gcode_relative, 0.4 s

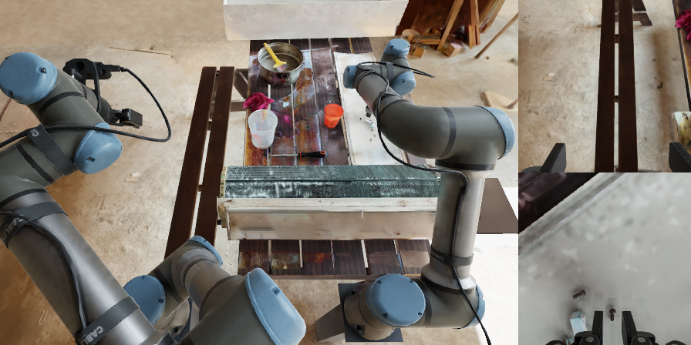R 759 -450 37, -1 0 -100, 79 -61 -1, 19. L 378 364 416, 48 -1 -88, -1 -100 0, 87. Camera -122 24 997, 52 0 -85, -1 -100 0

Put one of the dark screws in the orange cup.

T1 G91 G1 X-0.2 Y0.8 Z-10.1 A0.0 B0.0 C0.0 S16.5
